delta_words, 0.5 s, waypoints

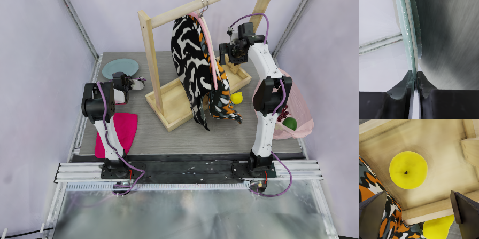R 246 744 720, -24 81 54, 96 12 25, 86. L -360 850 710, -16 44 88, 4 90 -44, 3. Camera 902, -1 89 46, 100 1 0

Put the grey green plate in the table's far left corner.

R left 21 away 15 tipaway 2 ccw 1 tipleft 4 L left 2 up 13 away 20 tipaway 5 cw 1 tipright 1 close 3
